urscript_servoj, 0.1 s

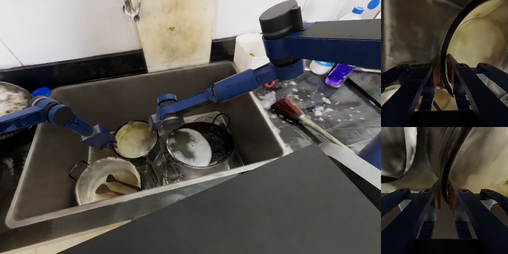R joints -21 88 -58 -124 -47 82, 551 -52 -224, 35 17 -92, -4 99 17, 9. L joints 19 72 -53 91 -48 128, 541 156 -220, 18 -16 -97, 7 -98 17, 10. Torso joints 20. Base. Head -21 55. Camera 17 -23 513, 54 -21 -81, -38 -92 -1
servoj([-0.3716, 1.5343, -1.0064, -2.1581, -0.8177, 1.4380]) # right
rq_move(224) # right
servoj([0.3271, 1.2598, -0.9240, 1.5796, -0.8369, 2.2315]) # left
rq_move(222) # left
set_torso([0.020])
set_base([0.000, 0.000, 0.0000])
set_head([-0.3665, 0.9608])

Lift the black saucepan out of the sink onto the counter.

servoj([-0.3506, 1.5089, -1.0481, -2.1492, -0.8365, 1.4499]) # right
rq_move(255) # right
servoj([0.3067, 1.2377, -0.9562, 1.5776, -0.8535, 2.2174]) # left
rq_move(255) # left
set_base([0.000, 0.000, -0.0002])
